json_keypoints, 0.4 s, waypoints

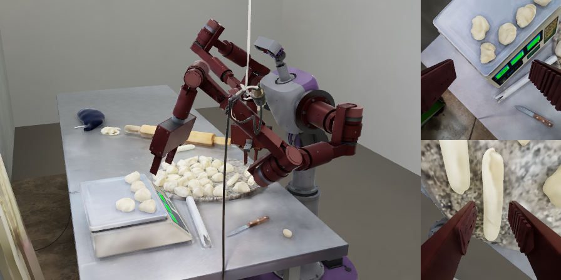R 195 21 64, 0 1 -100, 73 -69 -1, 33. L 664 390 267, 26 -26 -93, -71 -71 0, 80. Camera 978 1677 827, -32 -88 -34, -94 34 0
{"right": {"points": [195.8, 19.5, 184.0, 175.9, 39.4, 64.3, 214.7, 2.9, 63.7]}, "left": {"points": [632.0, 421.3, 378.1, 628.5, 354.5, 266.7, 698.8, 425.1, 266.7]}}

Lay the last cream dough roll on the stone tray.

{"right": {"points": [195.2, 19.1, 201.1, 158.2, 55.2, 81.7, 231.2, -13.6, 80.4]}, "left": {"points": [634.4, 420.6, 379.0, 631.1, 353.4, 267.8, 701.1, 424.6, 267.6]}}
